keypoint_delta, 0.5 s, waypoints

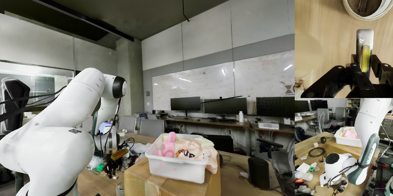R -274 520 856, 1 100 -3, -51 -2 -86, 24. Camera 602, 0 -1 100, 100 5 0

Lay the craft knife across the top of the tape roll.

R559496453486499484511501526
